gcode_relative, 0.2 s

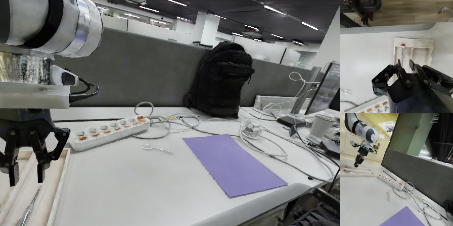R 395 407 94, -23 2 -97, 6 100 0, 36. Camera 77 324 361, 80 -48 -36, -45 -88 18

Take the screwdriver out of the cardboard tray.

G91 G1 X-0.4 Y-0.1 Z-1.4 A0.0 B0.0 C0.0 S35.1
